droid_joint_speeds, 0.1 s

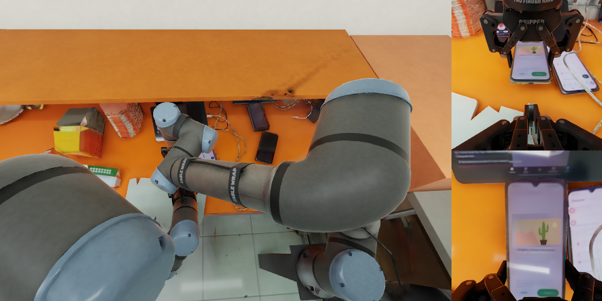R joints -30 -121 -96 -51 88 51, 445 134 33, 5 1 -100, 16 -99 0, 80. L joints -127 -118 -154 40 123 -34, 335 117 40, 75 13 -65, 16 -99 -1, 10. Camera 71 -7 759, 48 -5 -87, -6 -100 3

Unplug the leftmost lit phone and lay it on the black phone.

[0.01, 0.04, -0.01, -0.03, 0.00, 0.01, 0.23, 0.01, 0.00, 0.00, 0.01, 0.00, 0.00, 1.00]
